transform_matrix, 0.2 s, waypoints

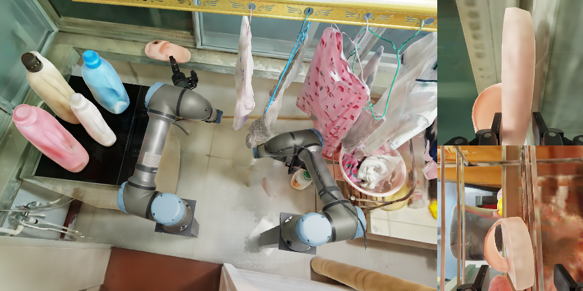R 466 -509 421, -24 -97 0, 0 0 -100, 67. L 806 447 912, 88 47 -1, -1 0 -100, 33. Camera -128 62 2103, 37 5 -93, 14 -99 0
right matrix: -0.971 -0.005 -0.239 0.466 0.239 0.000 -0.971 -0.509 0.005 -1.000 0.001 0.421; gripper: 0.067
left matrix: 0.472 -0.007 0.882 0.806 -0.882 -0.003 0.472 0.447 -0.001 -1.000 -0.008 0.912; gripper: 0.033

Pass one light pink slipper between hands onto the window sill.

right matrix: -0.971 -0.004 -0.239 0.461 0.239 0.000 -0.971 -0.534 0.004 -1.000 0.001 0.420
left matrix: 0.470 -0.003 0.883 0.808 -0.883 -0.004 0.470 0.447 0.002 -1.000 -0.004 0.908; gripper: 0.006
